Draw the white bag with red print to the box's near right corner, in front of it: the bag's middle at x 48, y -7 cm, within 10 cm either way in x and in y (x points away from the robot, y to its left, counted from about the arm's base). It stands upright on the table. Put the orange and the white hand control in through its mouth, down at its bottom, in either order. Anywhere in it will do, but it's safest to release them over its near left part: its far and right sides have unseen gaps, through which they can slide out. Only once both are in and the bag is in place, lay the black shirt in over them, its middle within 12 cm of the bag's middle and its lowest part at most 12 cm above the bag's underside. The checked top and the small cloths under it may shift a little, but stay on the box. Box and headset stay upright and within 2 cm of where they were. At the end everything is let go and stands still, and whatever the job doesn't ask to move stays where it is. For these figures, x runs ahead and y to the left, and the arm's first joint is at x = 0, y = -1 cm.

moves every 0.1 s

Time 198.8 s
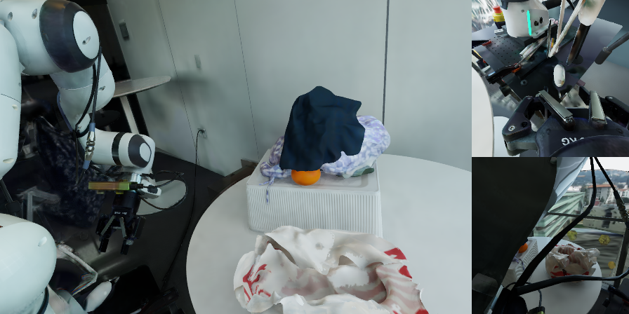C523 R392623398476562426404499530070e417489371

R493514485495500500500
R493512486496500500500
R494510487496500500500
R495509488497499500500
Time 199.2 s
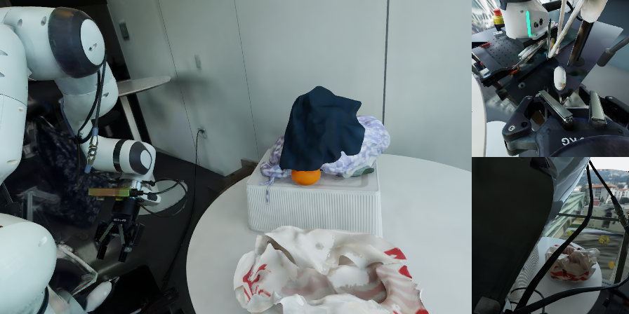C523 R391626394476559423404499529070e417491373

R495509488
R495509488498499500500
R495509487498499500500
R496508489
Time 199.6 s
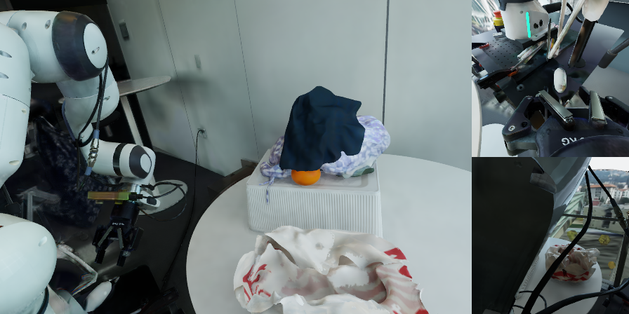C523 R390628392476557422404499529070e417493374

R497506492
R498505494
R498504495
R498504495
R498504495
